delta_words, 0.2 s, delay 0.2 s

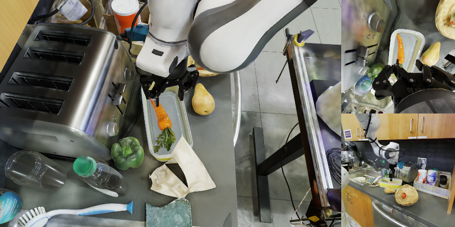R -7 513 306, -4 99 -14, 95 8 30, 62. Camera 609, 0 89 46, 100 0 0

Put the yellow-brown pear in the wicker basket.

R right 95 up 34 away 45 tipnear 12 open 22
